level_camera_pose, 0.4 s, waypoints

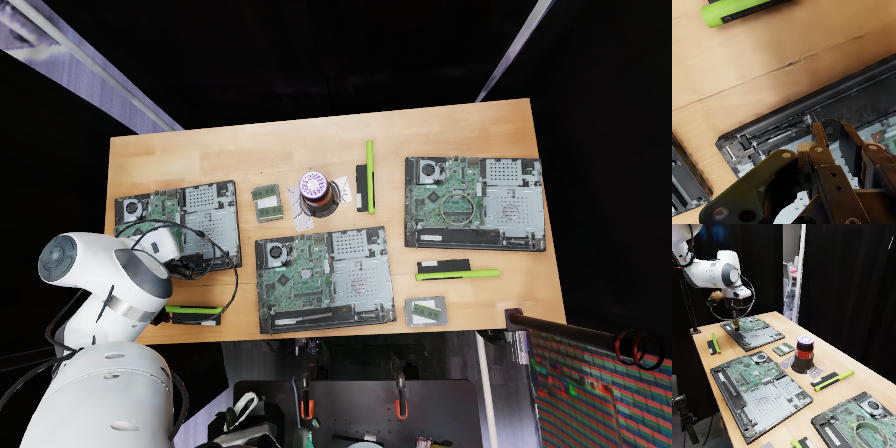R -430 780 34, 2 100 1, -95 1 32, 18. Camera 861, -8 98 17, 100 8 0
R392695259502600501405501532018

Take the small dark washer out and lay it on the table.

R411692243501600500417501556000
